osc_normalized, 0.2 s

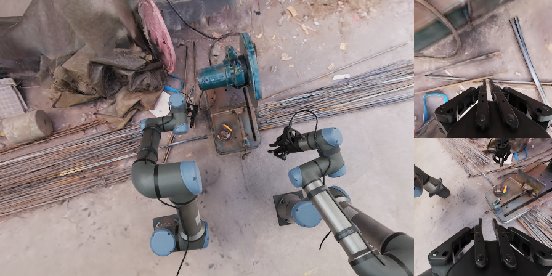R 322 -245 313, 4 58 -82, 86 -44 -27, 29. L 625 159 72, 0 0 -100, -90 43 0, 11. Camera 252 84 1467, 15 -3 -99, -18 -98 0

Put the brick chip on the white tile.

[0.000, 0.000, 0.000, 0.000, 0.000, 0.000, 0.34, 0.317, 0.367, -0.060, 0.000, -0.002, -0.080, 1.00]
